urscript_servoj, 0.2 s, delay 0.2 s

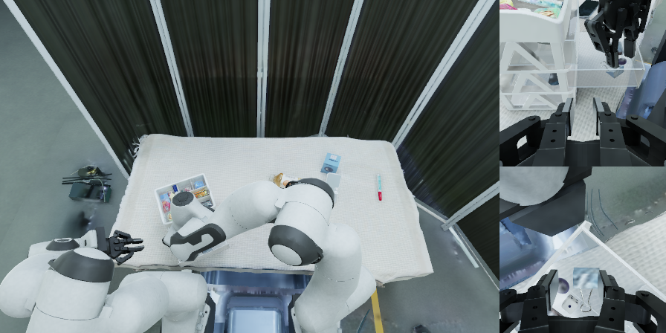R joints 32 17 33 -131 8 145 -140, 192 249 116, -21 10 -97, 45 89 -1, 39. L joints 1 -20 73 -154 -19 106 100, 193 431 181, 33 -75 -57, -92 -40 0, 20. Camera -161 -24 1243, 56 3 -83, 3 -100 -2
servoj([0.5516, 0.3031, 0.5820, -2.2820, 0.1314, 2.5284, -2.4485]) # right
rq_move(139) # right
servoj([0.0180, -0.3509, 1.2792, -2.6901, -0.3300, 1.8552, 1.7459]) # left
rq_move(195) # left

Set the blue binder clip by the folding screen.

servoj([0.5744, 0.3676, 0.5667, -2.2649, 0.1020, 2.5836, -2.4256]) # right
rq_move(138) # right
